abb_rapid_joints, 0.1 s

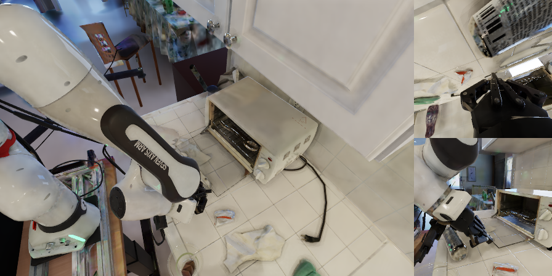R joints 33 4 -48 -155 131 151 -129, 442 -93 54, 67 15 -72, 8 96 28, 0. Camera 327 -380 755, 23 57 -79, 93 -37 0
MoveAbsJ [33.3,4.2,-48.3,-155.5,131.1,150.9,-129.2], vmax, fine, tool0;
g_MoveTo 0.1;

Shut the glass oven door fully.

MoveAbsJ [33.3,6.1,-48.8,-156.1,130.7,150.9,-129.5], vmax, fine, tool0;
g_MoveTo 0.0;
